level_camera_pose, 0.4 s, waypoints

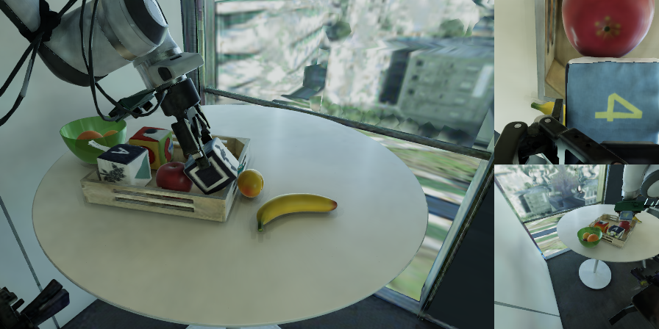R -67 307 555, 42 90 -13, 5 12 99, 88. Camera 398, 2 50 87, 100 -3 0
R483577389542590487505512599088

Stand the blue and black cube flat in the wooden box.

R483577389542590487505512599087
